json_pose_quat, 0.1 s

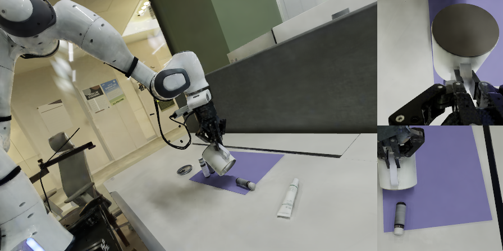R 587 -105 152, -2 0 -100, 100 0 -2, 15. Camera 180 -693 407, 48 86 -19, 77 -51 -39
{"arm": {"position": [0.587, -0.105, 0.152], "rotation": [0.006, -0.706, -0.708, 0.006], "gripper": 0.015}}

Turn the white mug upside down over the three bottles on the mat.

{"arm": {"position": [0.592, -0.099, 0.176], "rotation": [0.087, -0.704, -0.700, -0.083], "gripper": 0.000}}
